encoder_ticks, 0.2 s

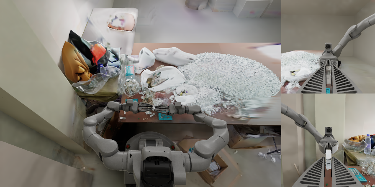R joints -7 -53 -113 -70 89 48 68, 468 -34 194, 3 100 1, 100 -3 0, 18. L joints 7 52 107 -72 -85 -41 -67, 469 3 218, -3 -100 1, -100 3 0, 15. Camera -131 50 1296, 57 3 -82, 2 -100 -3
1968,1444,762,1256,3057,2589,2819,18,2128,2640,3266,1228,1084,1576,1286,15

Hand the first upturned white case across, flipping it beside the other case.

1968,1444,762,1256,3057,2589,2819,25,2128,2640,3266,1228,1084,1576,1286,13
